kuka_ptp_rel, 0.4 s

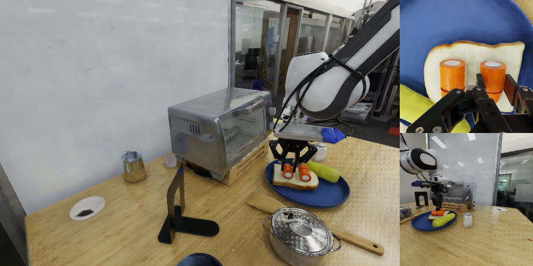R joints 14 10 -18 -139 5 148 56, 490 -38 55, -1 -1 -100, 90 44 -1, 31. Camera 307 530 422, 66 -63 -41, -70 -71 -3

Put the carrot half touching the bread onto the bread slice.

PTP_REL {A1 0.07, A2 -0.19, A3 -0.11, A4 -0.39, A5 0.12, A6 0.48, A7 -0.12}
GRIP(44.5)
